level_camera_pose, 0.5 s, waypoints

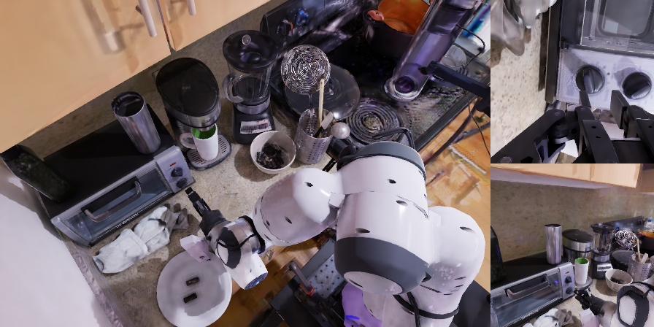R -169 911 364, -57 27 78, -23 -96 16, 28. Camera 1006, 0 89 46, 100 0 0
R458728341443527578477404516028

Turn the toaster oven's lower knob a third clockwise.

R452732347444528578477404517028
